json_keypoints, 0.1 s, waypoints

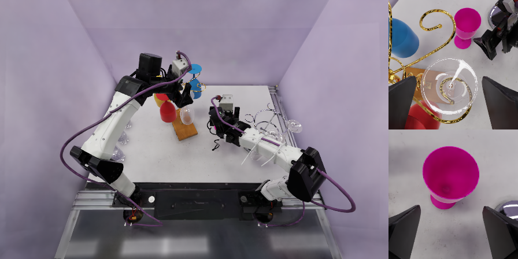R 358 -138 190, 87 -18 -45, -14 -98 13, 81. L 363 47 357, 44 -76 -48, -86 -52 2, 85. Camera -110 11 858, 51 0 -86, 0 -100 0
{"right": {"points": [253.0, -115.7, 243.7, 365.0, -88.1, 183.3, 351.0, -187.3, 196.5]}, "left": {"points": [310.0, 138.2, 414.9, 318.0, 20.3, 358.3, 408.2, 74.6, 355.9]}}

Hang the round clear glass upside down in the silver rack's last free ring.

{"right": {"points": [250.1, -110.7, 189.7, 368.0, -84.7, 141.3, 348.3, -183.0, 144.5]}, "left": {"points": [309.4, 138.2, 414.3, 318.0, 20.3, 357.8, 408.2, 74.6, 356.3]}}
